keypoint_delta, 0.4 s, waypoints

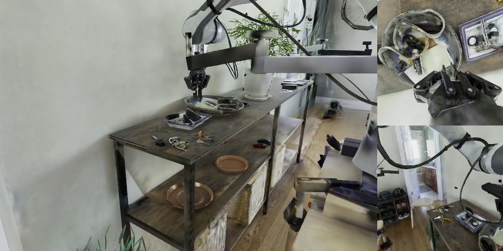R 40 237 1123, 1 100 -2, -78 -1 -63, 25. Camera 322, 0 32 95, 100 0 0

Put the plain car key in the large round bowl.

R435494342498500497500500510
